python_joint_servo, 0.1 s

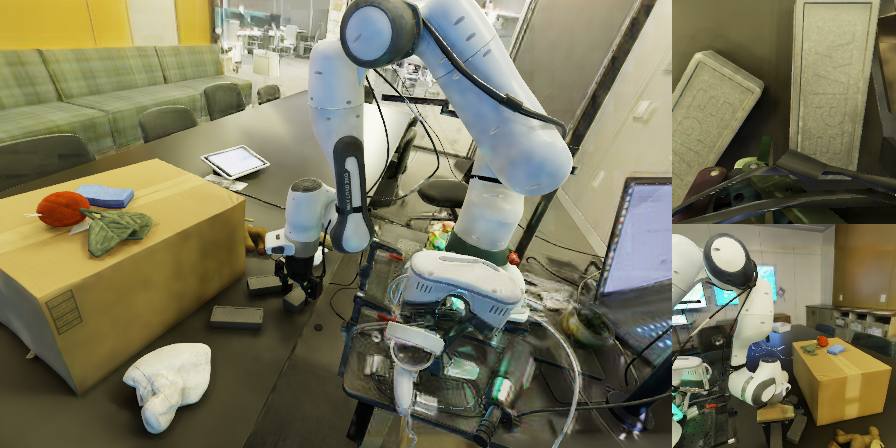R joints 6 48 -8 -141 -33 190 -39, 382 30 33, -2 -1 -100, -95 31 1, 76. Camera 180 661 691, 17 -84 -52, -95 -28 15
arm.servo_j([0.106, 0.830, -0.133, -2.462, -0.571, 3.319, -0.685])
arm.gripper.move(0.076)

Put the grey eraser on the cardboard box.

arm.servo_j([0.111, 0.913, -0.133, -2.405, -0.550, 3.366, -0.671])
arm.gripper.move(0.072)
